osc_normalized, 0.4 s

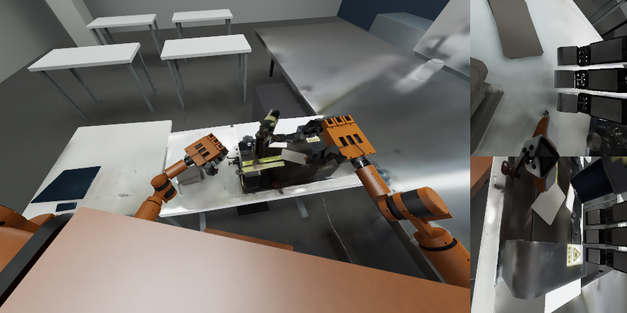R 555 -205 213, 1 24 -97, -91 40 9, 81, tips -131 -42 140, -185 -134 129, -161 -164 127, -136 -190 114. L 540 221 22, -2 10 -100, 99 16 -1, 26, tips -133 66 123, -124 96 119, -98 121 121, -75 146 111. Base. Head 12 51. Camera 84 11 739, 59 13 -79, 19 -98 -2

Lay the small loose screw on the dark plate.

[0.000, 0.000, 0.000, 0.000, 0.000, 0.000, -0.41, 0.000, 0.000, 0.000, 0.000, 0.000, 0.000, 0.000, 0.000, 0.000, 0.000, 0.000, 0.000, -0.002, -0.005, -0.077, 0.006, 0.001, 0.003, 0.58, 0.000, 0.000, 0.000, 0.003, -0.004, -0.003, -0.007, 0.008, 0.005, -0.002, 0.002, -0.001, 0.000, 0.000, 0.000, 0.000, 0.000]
